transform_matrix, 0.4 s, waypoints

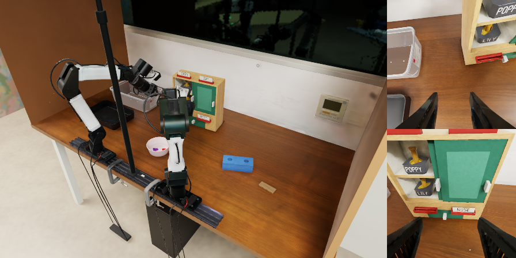R 361 -44 222, 93 15 -32, 16 -99 -2, 70. L 356 174 227, 71 6 -71, -2 -99 -10, 39. Camera -598 -742 901, 67 47 -57, 57 -82 -1
right matrix: 0.319 0.156 0.935 0.361 0.030 -0.988 0.154 -0.044 0.947 -0.021 -0.320 0.222; gripper: 0.070
left matrix: 0.708 -0.018 0.706 0.356 -0.082 -0.995 0.058 0.174 0.702 -0.099 -0.706 0.227; gripper: 0.039

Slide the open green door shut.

right matrix: 0.420 0.232 0.878 0.329 0.105 -0.973 0.207 -0.089 0.902 0.005 -0.433 0.185; gripper: 0.069
left matrix: 0.639 0.053 0.767 0.384 -0.062 -0.991 0.120 0.134 0.767 -0.124 -0.630 0.209; gripper: 0.030
